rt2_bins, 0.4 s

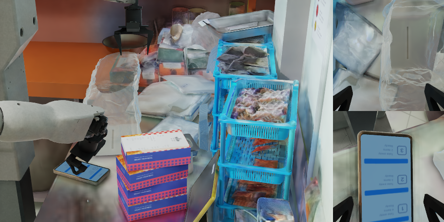R 287 -53 51, -32 34 -88, 34 91 23, 89. L 416 254 321, 3 -27 -96, -99 -13 0, 89. Camera 685 -1462 938, -8 89 -44, 100 9 0

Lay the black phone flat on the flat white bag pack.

0 128 128 120 128 128 128 4 128 128 128 128 128 128 3
